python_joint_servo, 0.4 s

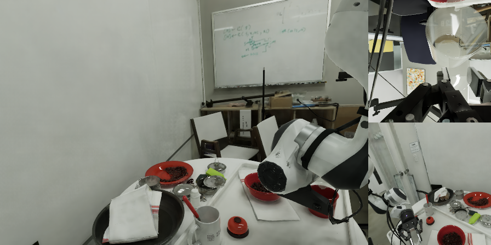R joints 16 27 -6 -134 -59 98 162, 375 -164 201, -28 -93 -25, 96 -29 -1, 27. Camera 388 575 527, 57 -79 -24, -82 -57 -8
arm.servo_j([0.274, 0.476, -0.110, -2.334, -1.035, 1.708, 2.836])
arm.gripper.move(0.027)

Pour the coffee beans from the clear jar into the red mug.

arm.servo_j([0.183, 0.091, -0.249, -2.625, -1.220, 2.095, 2.665])
arm.gripper.move(0.000)
